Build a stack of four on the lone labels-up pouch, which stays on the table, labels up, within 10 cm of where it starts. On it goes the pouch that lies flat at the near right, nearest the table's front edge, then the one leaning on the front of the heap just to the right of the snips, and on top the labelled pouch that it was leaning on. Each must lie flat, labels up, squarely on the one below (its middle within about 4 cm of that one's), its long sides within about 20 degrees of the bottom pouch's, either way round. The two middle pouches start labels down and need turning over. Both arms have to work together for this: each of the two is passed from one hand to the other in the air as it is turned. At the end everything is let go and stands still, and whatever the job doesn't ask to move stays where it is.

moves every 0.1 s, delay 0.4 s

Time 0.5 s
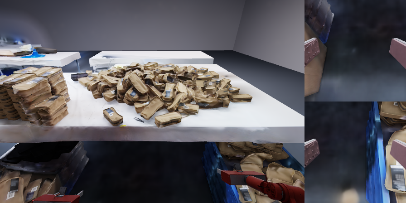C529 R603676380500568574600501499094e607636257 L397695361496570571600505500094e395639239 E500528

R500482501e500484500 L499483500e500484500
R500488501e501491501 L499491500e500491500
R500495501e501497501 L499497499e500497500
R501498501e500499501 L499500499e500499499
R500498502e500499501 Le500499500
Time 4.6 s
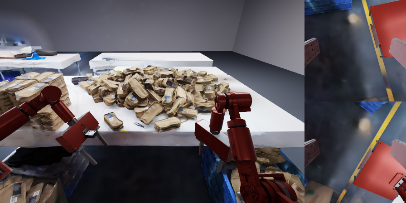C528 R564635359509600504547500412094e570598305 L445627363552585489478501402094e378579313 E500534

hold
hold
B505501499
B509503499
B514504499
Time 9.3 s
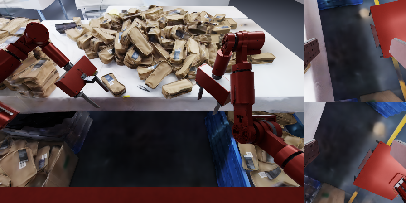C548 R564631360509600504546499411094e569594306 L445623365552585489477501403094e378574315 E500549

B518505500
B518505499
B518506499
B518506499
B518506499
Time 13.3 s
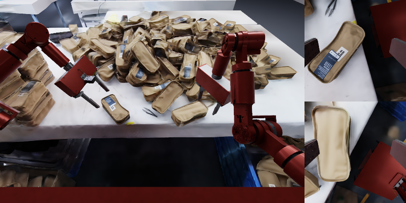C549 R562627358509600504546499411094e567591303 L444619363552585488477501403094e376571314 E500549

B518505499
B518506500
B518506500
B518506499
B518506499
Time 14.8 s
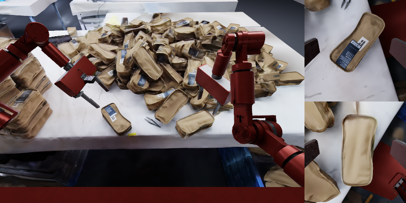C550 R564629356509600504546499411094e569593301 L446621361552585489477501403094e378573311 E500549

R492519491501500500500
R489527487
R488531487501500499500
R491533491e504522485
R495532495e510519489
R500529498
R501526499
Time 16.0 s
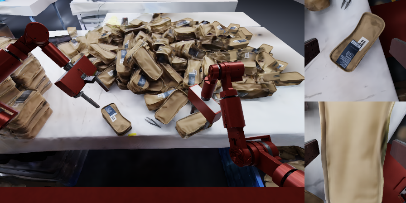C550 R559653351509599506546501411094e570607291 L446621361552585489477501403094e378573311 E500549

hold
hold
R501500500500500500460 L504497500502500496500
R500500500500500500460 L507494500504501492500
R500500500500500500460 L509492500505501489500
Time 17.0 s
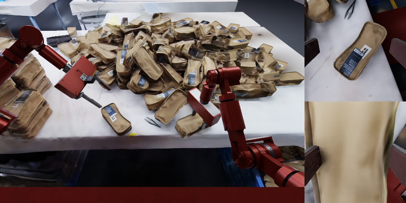C550 R559656351509599505546500411066e572608291 L451618360566575494476513404094e374581307 E500549

R498465504501500501490 L515489499507501482500
R497455505 L515489498507501482500
R485452509503498509490 L515488498508501482500
R473452511504496516490 L515488498508502482500
R465460511505495520490 L515489499507502482500
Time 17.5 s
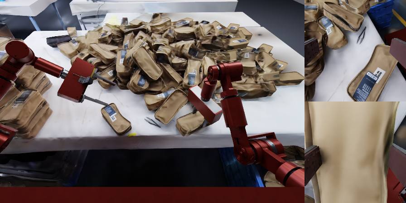C550 R559646351509599505546501411066e573604295 L458612360587549501482534408094e372593299 E500549

R461467511505495522490e504491507 L515488499507501482500
R460470510505495523490e505494505 L515488499507501482500
R462469510505495523490 L514488499507502482500
R461469510505495523490 L514487498507502483500
R460469510506495523490 L514487498507502483500
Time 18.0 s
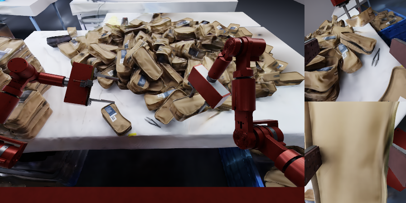C550 R542625357476596512548523415066e571596300 L466605359598518503493553415094e378605293 E500549

R461470509505495522490 L513489498507501484500
R463470508505495521490e504501500 L513489498506501485500
R466472507505495520490e507503500 L511490499505502487500
R471476506504495518490 L510491499505502488500
R475479505503496515490 L508491499505501489500
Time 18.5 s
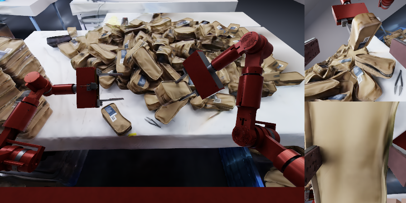C550 R522609363437576518539551423066e570595300 L473599359599487501509564423094e390610293 E500549

R477481504502497513490 L508492499504501490500
R481484502502497511490 L507493500503501492500
R485486501502497509490e509504501 L505494500503501493500
R492491500501498505490e511503502 L503496499502500496500
R499497500 L501498500
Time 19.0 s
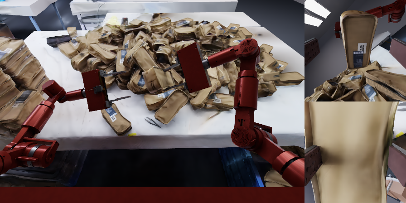C550 R508598367417554518527565429066e570596299 L478596358594467496520567429094e399609295 E500549

R500498498
R500498498
R500498498
R500497498
R500498499
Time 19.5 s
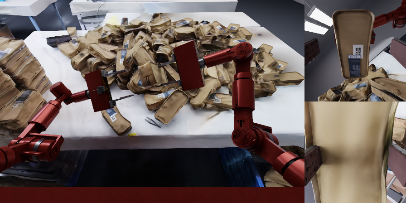C550 R505596368414548517524568430066e570596299 L479595358593463495523568430094e402608297 E500549

hold
hold
hold
L514498503
L527496506500499501500
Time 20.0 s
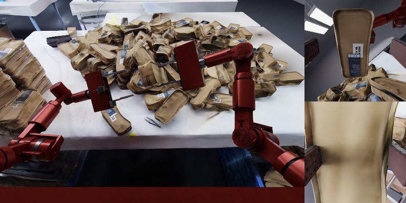C550 R505596367414548517524568430066e571596300 L479595358593463495523568430094e403607297 E500549

L536492506
L538492505501500501500
L536490503
L531490501
L525492500
L521492500
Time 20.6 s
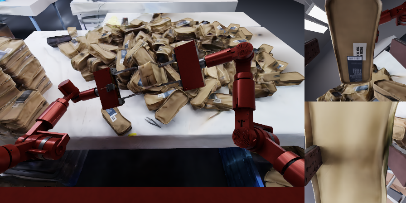C550 R505596367414548517524568430066e571596300 L492592360593464496523568431094e409605299 E500549

L512496500
L504499500e497501500
Le495502500
hold
hold
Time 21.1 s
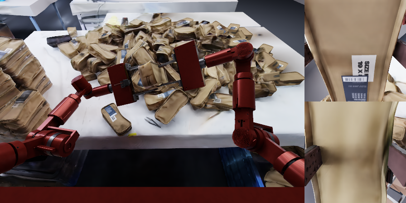C550 R505596367414548517524568430066e571596299 L505588360593463495523568431094e416602301 E500549

hold
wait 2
L500499500500500500460
L500499500500500500460
L500500500500500500460
L500500500500500500460
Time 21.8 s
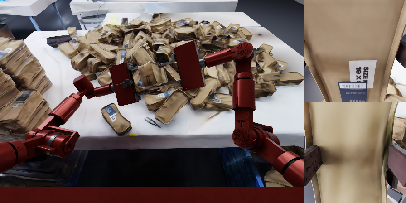C550 R505596367414548517524568430066e571596300 L505588360593463495523568431094e417602301 E500549

L500499500500500500460
L500499500500500500460
hold
hold
hold
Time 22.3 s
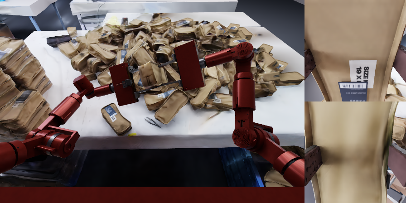C550 R505596367414548517524568430066e571596300 L505588360593464495523568431074e417602301 E500549

hold
R500500500500500500528
R500500500500500500528
R500500500500500500521
hold
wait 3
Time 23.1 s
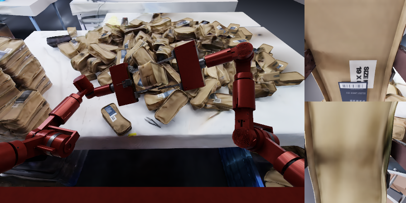C550 R505596367414548517524567430093e571596300 L505588360593464495523568431074e416602301 E500549

R508495498 L488505500
R517490496 L477509501500500501490
R523488496501501499500 L469514501500499507490
R526488495 L465519499500499513490
R531486494501501497500e522499507 L473520497501500520490
R534485493502501496500e525497509 L481518496502500524490
R523498495505502491500 L484517496503499525490
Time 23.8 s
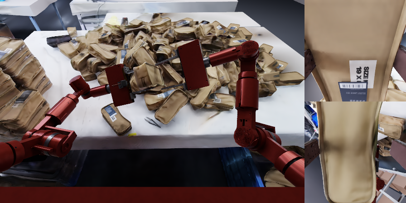C550 R511593366414548517524567430093e574596301 L497591361595468495520569431074e410603300 E500549

R510511496507503486500 L484518496502499526490
R504516495508503485500 L484517496502499526490
R504516496508503485500 L483516496502499526490
R503517496507503485500 L483516496502500526490
R502517496507503485500 L483516497503500526490
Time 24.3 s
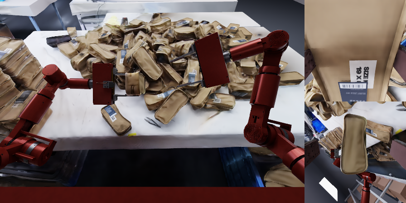C550 R523590363422558523531569434093e581597302 L486602359599510496490572432074e393605299 E500549

R502517496508504485500 L484515496502500526490
R502516496508504485500 L483515496502499526490e500477514
R502517496508503485500e501506497 L483515497502500526490e505477514
R502516496508503485500e501505497 L483515496502500526490
R502516496507503485500 L483514496502500525490
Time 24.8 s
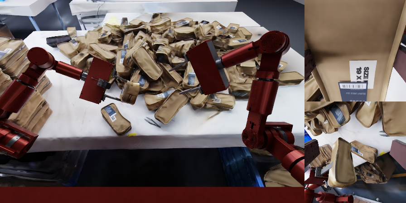C550 R525600361444574539548566442093e579600300 L476611356580559498455559434074e384593305 E500549

R502516496507503485500 L483514496502500525490
R502516496508503485500 L484513496502500526490
R501516496508503485500 L485513497502500525490
R501515496507503486500 L485512497502500523490e533493507
R502513497507503487500 L486511497502500522490e536500504
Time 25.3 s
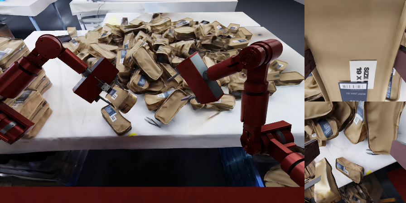C550 R526608359469579552562559448093e578603298 L466620354544590500432533435073e390581312 E500549

R502513497507503487500 L489517496501500519490
R501512497506503488500 L490523496501500517490
R501510497505502490500 L492528498501500512490e522519494
R501509497505502491500 L496531499500500507490e518529490
R501508497504502492500 L499529498
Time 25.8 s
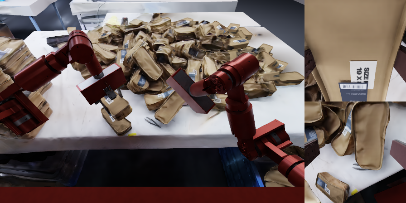C550 R527615357490577563572549451093e576606296 L460627352508600503424508435074e402578315 E500549

R501507498503501493500 L500524499
R501506499503501494500e494505493 L500519500
R500506498503501494500e493505492 L500515500e505517492
R500504498502501497500 L500507500e505513494
L500502499
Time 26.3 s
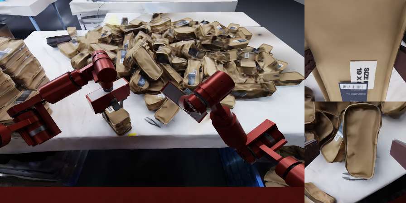C550 R528620356505572569578540452093e574607294 L458642351495600503424499435074e409586312 E500549

hold
hold
hold
R500509506499500502500 L500500500500500500520
R500519511498500505500 L500500500500500500520
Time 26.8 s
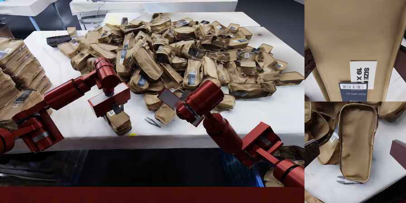C550 R528622355509570571579538452093e573609292 L457646351495600503425498434074e410589311 E500549

R501527515497501506500 L501489499500500500515
R501531517497501507500 L501479499
R501528518498501505500 L503470499e508491503
R501526518 L503463498e510487505
R500522517 L505464496
R500519515 L506467495
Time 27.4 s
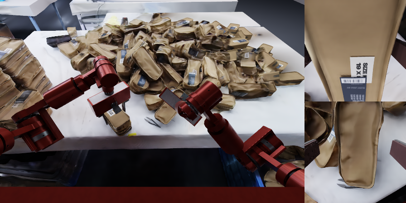C550 R528633363503573569575544450093e576612290 L457640351495600503424498435093e412586312 E500549

R499516512 L506472494
R499514511 L505476495
R500508506 L503487497
R500502501 L501496499
hold
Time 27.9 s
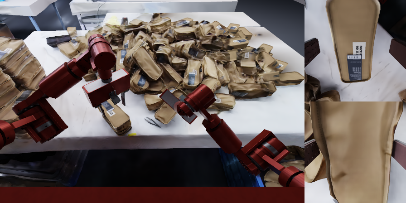C550 R527644371503573568574544450093e579614288 L460623349495600503424498435093e415580314 E500549

hold
R500500500500500500460 L501498501500501495500
R500499500500500500460 L502496502500502490500
R500500500500500500460 L502495503500502486500
R500500500500500500460 L503494503500502483500
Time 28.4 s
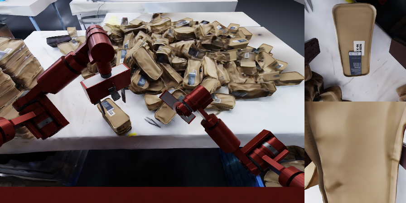C550 R528645372503573568574544449087e579614288 L461620348496600503424499435093e415579314 E500549

R500489495499500500460 L504493503500502481500
R500479491500500500460 L504492504500503480500
R500466486 L504491504499503479500
R499457480 L504491504499503479500
R494450480499498506490 L504491504500503479500
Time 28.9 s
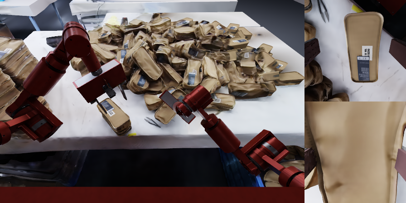C550 R528645370503574567574543449076e578614289 L463617349522597503424519438093e407584312 E500549

R489448481498497511490 L503491503500503479500
R484465491497495518490 L504491503499503479500
R479482500497494523490 L504491504499502479500
R481490504496494524490 L503491504500502479500
R481491505496494523490 L504491503500503479500
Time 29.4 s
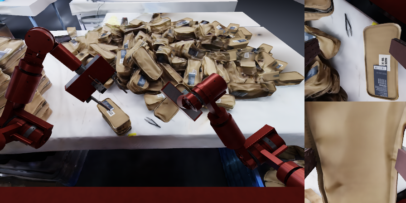C550 R526622361496575566571549450076e576611291 L465612351558581499433547443093e398593307 E500549

R480491505496494524490 L504490504499503478500
R480491504496494524490 L504490504499503478500
R480490504496494524490 L504490503499503479500
R480490504496494524490e509510489 L503490503499503480500
R481490504496494524490e508510489 L503491504500502481500
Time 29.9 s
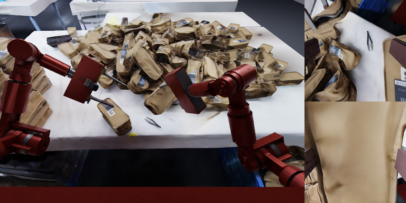C550 R514614363456568559550573454076e579613288 L468607353585552495454570446093e394602301 E500549

R482491504496494523490 L503491504500502481500
R483491504496495521490 L503491503499503483500
R485492504497496519490 L503491502499503485500
R487492502498496516490 L502493502499502487500
R488493502497496514490 L501494502500501488500
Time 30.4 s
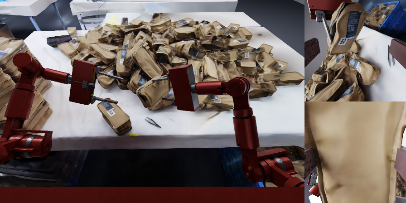C550 R503609365424545547520585452075e581618282 L468603355598518490480583447093e396605299 E500549

R491494502498497511490e502501499 L501495502500501491500
R492495501498498509490e504502499 L501496501500501492500
R496498501499499505490 L501497501500501496500
hold
hold
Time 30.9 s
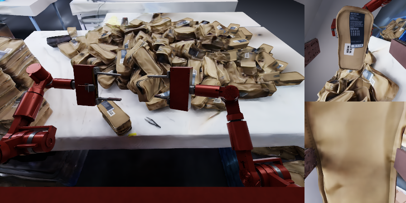C550 R496605366411522539498586448075e579620279 L469599357599494487499585447093e398603300 E500549

hold
hold
L514500501
L527501502
L536501502501501500500
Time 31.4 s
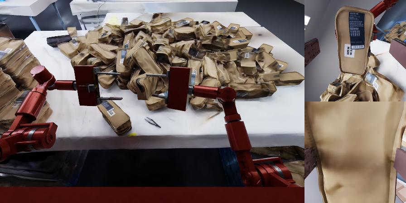C550 R495605366410519539496585448075e579620279 L470599357599491487500585447093e400602301 E500549

L539501501
L536499499
L532498497
L526499497
L522499498
L512499499
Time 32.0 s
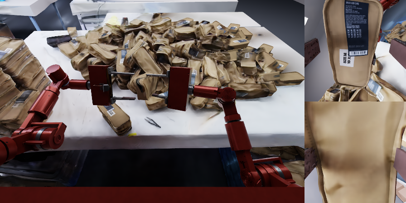C550 R495605366410519539496585448075e579620279 L488599357599491485499585448093e409601302 E500549

L504500500
hold
hold
hold
L500500500500500500460
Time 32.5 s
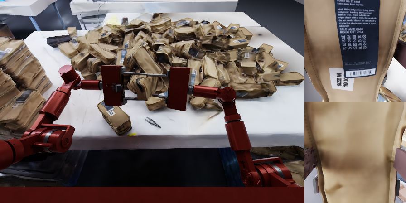C550 R495605366410519539496585448075e579620279 L497598356598491484500585448093e414602301 E500549

L500500500500500500460
L500499500500500500460
L500499500500500500460
L500500500500500500460
L500500500500500500460
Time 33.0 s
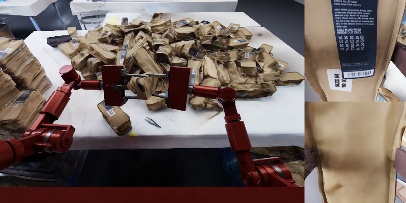C550 R495604367410519539496586448075e579620279 L497599356598491484499585448075e414602301 E500549

hold
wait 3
R500500500500500500519
R500500500500500500519
R500500500500500500513
hold
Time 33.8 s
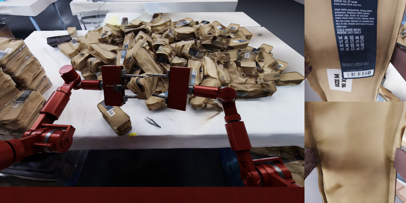C550 R495604367410519539496585448075e579620279 L497599356598491484499585448075e414602301 E500549

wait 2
R509498496 L489501502
R518496493 L477502503
R524496491 L468504503500499507490
R527496489500501499500 L464506503501498513490
R531497488500502498500 L473508500501497519490
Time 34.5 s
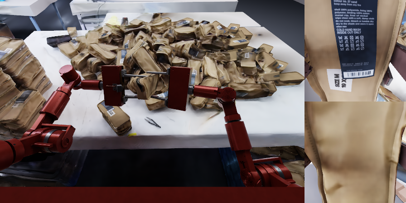C550 R497604365410519538496586448093e582621278 L494599357598491485500585448075e411602301 E500549

R532498487500503497500 L484509497501496523490
R523505493501507492500 L487509496502496524490
R514513498502510488500 L487509496501496524490
R508515500502511487500 L487509496501495525490
R506516501502511487500 L487508496502496525490
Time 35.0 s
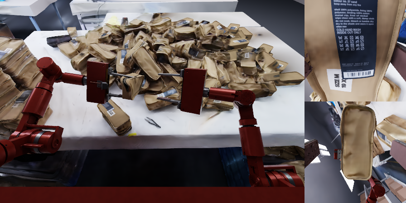C550 R511602359411521541497586449093e587624275 L480602357598518489479583448075e403602301 E500549

R504516501502511487500 L487507496502496525490
R503516502502511487500 L487507496502496525490
R502515502502511487500 L486507496502496524490e497478514
R502514502502511487500 L486506497501496524490e500476515
R502514502502511488500 L486506497501496525490
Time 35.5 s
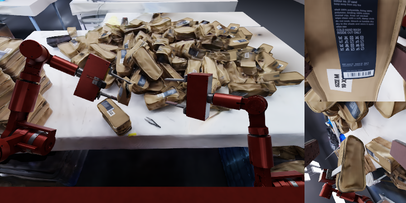C550 R516610360431540560508587451093e588627270 L474607354578563497446564445075e399597305 E500549

R502514502502511488500 L486506496501496525490
R502514501502510488500 L487506496501496524490
R501513501502510489500 L487505496501496524490
R501512501502509490500 L488504497501496522490
R501511501502508490500e495497505 L489504497502497520490
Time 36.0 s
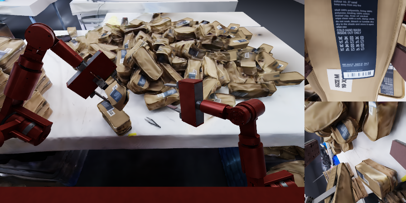C550 R518619361455551573518586451093e581627268 L465611352541591504427535441074e401586311 E500549

R502510501501508491500e498496509 L490511497501498518490
R502507502502507492500 L491518497501497517490
R501506502501506493500 L494525498501498511490
R501506501501505494500 L498529499500499506490
R501505501501504495500e501496509 L499527499
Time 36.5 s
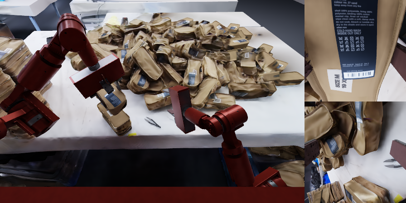C550 R519625362478555580525583450093e575626267 L459616350504600507423508436074e409579314 E500549

R501506500501504495500e503495512 L499523500
R501502501501502497500 L500518500
L500514500
L500507500
Re503498505 L499502500
